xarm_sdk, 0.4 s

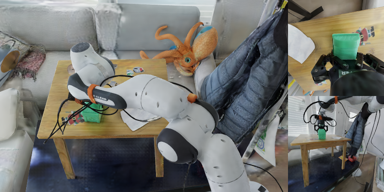R 640 346 45, 1 0 -100, 41 91 0, 77. Camera -132 370 966, 62 -21 -76, -32 -95 1
arm.set_servo_cartesian([639.6, 345.7, 44.5, 179.8, 0.7, 155.9])
arm.set_gripper_position(746)

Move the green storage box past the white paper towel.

arm.set_servo_cartesian([637.6, 345.9, 42.0, 180.2, -0.2, 154.4])
arm.set_gripper_position(354)
